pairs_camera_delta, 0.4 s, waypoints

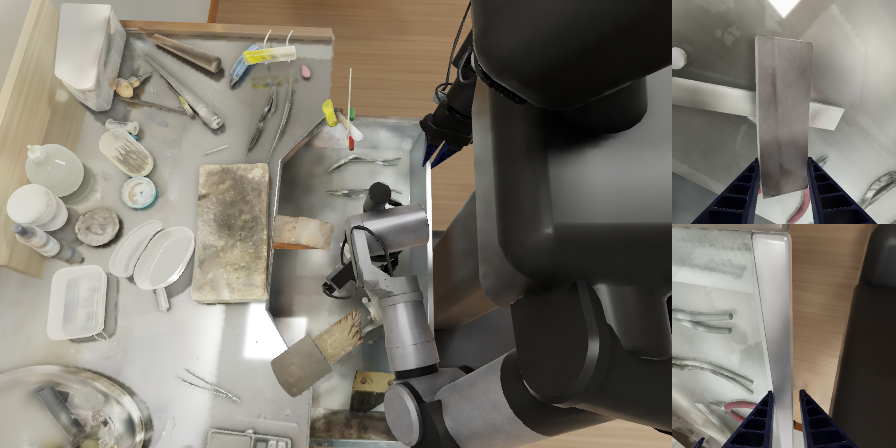R 213 -140 1073, -35 59 72, 93 17 31, 21. L 65 60 995, -7 21 98, -69 -71 10, 35. Camera 780, 0 -33 -94

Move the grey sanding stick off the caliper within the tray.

R: position x=+6 y=+0 z=+2 rotation rx=+0.0 ry=+0.6 rz=-0.5 grip=-2 | L: position x=-36 y=+40 z=-16 rotation rx=-4.2 ry=-10.0 rz=-12.1 grip=-35
